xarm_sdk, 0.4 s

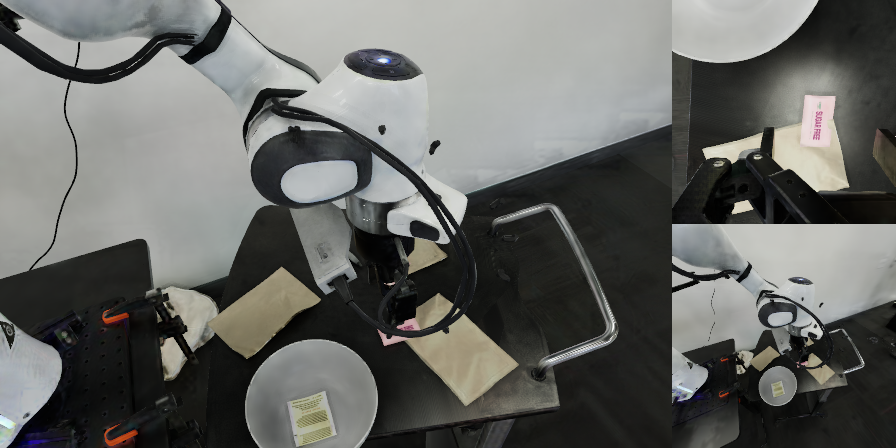R 534 -130 109, 0 -2 -100, 9 100 -2, 74. Camera 361 -481 632, 22 69 -69, 93 -37 -7
arm.set_servo_cartesian([534.3, -130.3, 108.5, -179.0, -0.1, 175.0])
arm.set_gripper_position(711)

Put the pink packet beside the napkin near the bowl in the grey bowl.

arm.set_servo_cartesian([562.6, -123.8, 64.9, -180.0, 0.1, 173.9])
arm.set_gripper_position(703)
